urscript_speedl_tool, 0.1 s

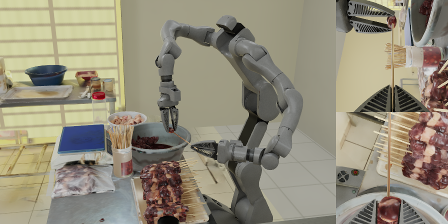R 15 669 1587, 8 98 -17, -87 -1 -49, 32. L 116 680 1410, -94 1 35, 1 100 0, 2. Camera 905, 0 34 94, 100 0 0

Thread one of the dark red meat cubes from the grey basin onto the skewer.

speedl(in_tool([0.021, 0.007, 0.003, 0.00, 0.00, 0.00]), a=5) # right
rq_move(192) # right
speedl(in_tool([0.000, 0.000, 0.000, 0.00, 0.00, 0.00]), a=5) # left
rq_move(255) # left
